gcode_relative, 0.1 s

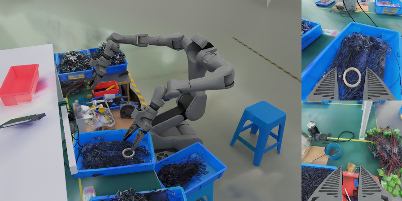R 721 -237 94, 55 7 -83, 10 -99 -1, 48. L 632 436 95, 64 13 -76, 21 -98 0, 81. Camera 886 1480 1111, -28 -77 -56, -94 34 0

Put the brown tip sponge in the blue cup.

T1 G91 G1 X2.8 Y-0.9 Z0.9 A-0.2 B0.6 C-0.3 S49.6
T2 G91 G1 X0.0 Y0.0 Z0.0 A0.0 B0.0 C0.0 S81.6
